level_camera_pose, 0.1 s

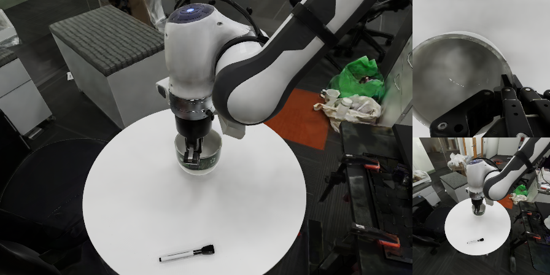R -34 495 392, -2 100 -2, -11 -2 -99, 6. Camera 610, -1 72 69, 100 2 0
R492624348498600498489498401006

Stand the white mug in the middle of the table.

R489628344500600500477500403000
